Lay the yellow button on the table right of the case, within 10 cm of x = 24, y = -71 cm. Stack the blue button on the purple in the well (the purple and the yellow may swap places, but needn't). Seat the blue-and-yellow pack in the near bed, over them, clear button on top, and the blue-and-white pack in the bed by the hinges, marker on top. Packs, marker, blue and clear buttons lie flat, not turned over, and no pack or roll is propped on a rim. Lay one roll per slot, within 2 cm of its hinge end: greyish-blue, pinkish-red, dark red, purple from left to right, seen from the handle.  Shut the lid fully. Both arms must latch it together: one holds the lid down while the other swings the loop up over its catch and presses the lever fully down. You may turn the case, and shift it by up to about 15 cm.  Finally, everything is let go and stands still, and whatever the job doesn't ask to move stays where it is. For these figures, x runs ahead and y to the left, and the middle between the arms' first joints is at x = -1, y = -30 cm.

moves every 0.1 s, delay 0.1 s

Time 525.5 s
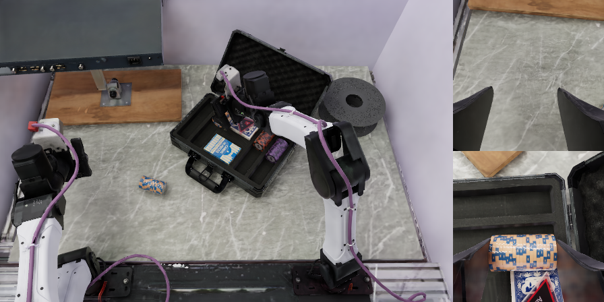C559 R497713413434552554563498578068 L402696362487545589599500515074

R490467511512493509490
R490467511511493508490
R489470509511494508490
R489473506509494506490
R490479504507496505490
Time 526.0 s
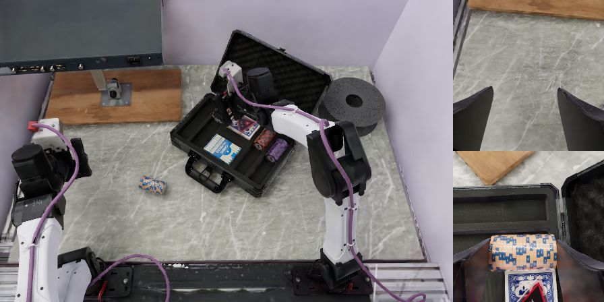C559 R497709416430546555560497580068 L402696362487545589599500515074

R494485502505498503490
R497490502503499502490
R499494501
R500496500
R500497500
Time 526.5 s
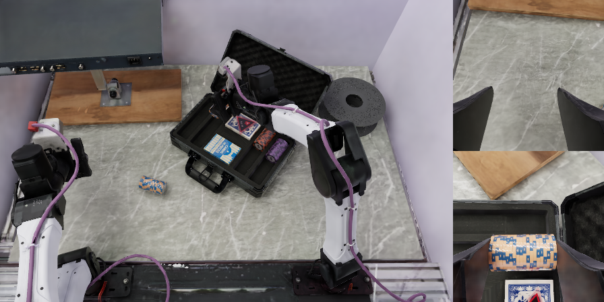C559 R495706417427541554558496582068 L402696362487545589599500515074

R501498500
R500498499
R501498499
hold
R502498500
R501498500
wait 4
L504502500500504501500
L508503500499509503500
L513505499499513504500
L516507499499517505500
L521509499498521505500
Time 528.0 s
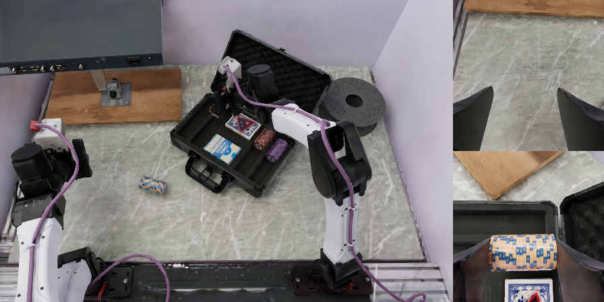C559 R495705417427541554558495581068 L403695362490544589599501510074

L524512498498525506500
L528515497497528507500
L530518496497530507500
L532520495496531507500
L533520495496532507500
